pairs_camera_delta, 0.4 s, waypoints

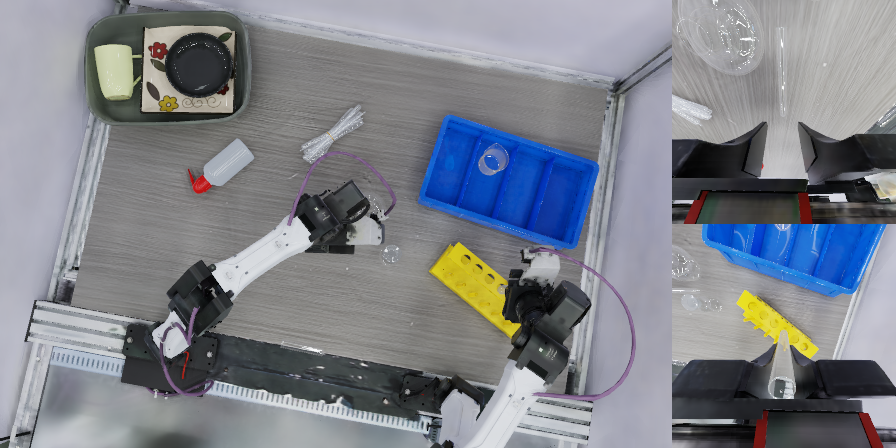R 347 129 1329, -1 -49 87, 100 2 2, 18. L -34 14 1454, 17 13 98, -4 99 -12, 48. Camera 1526, 1 -12 -99

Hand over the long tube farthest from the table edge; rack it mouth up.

R: position x=+0 y=+0 z=+8 rotation rx=+1.0 ry=+0.9 rz=-0.6 grip=-18 | L: grip=+1
